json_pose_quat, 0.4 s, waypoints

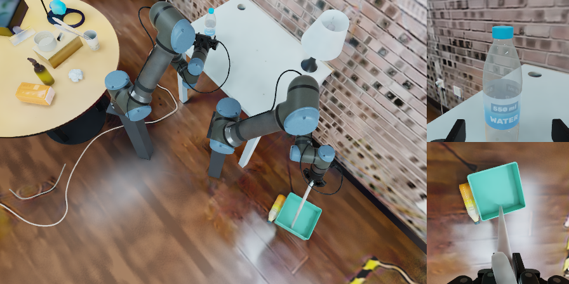R -152 -807 670, -18 -17 -97, -53 -81 24, 15. L 468 -55 913, 97 2 -25, 3 -100 1, 88. Camera -715 -295 2200, 40 4 -92, 24 -97 6
{"right": {"position": [-0.152, -0.807, 0.670], "rotation": [0.108, 0.950, -0.286, -0.061], "gripper": 0.015}, "left": {"position": [0.468, -0.055, 0.913], "rotation": [0.006, -0.791, -0.012, -0.612], "gripper": 0.088}}

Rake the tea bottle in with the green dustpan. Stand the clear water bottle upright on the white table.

{"right": {"position": [-0.163, -0.882, 0.675], "rotation": [0.102, 0.951, -0.283, -0.068], "gripper": 0.000}, "left": {"position": [0.468, -0.054, 0.913]}}
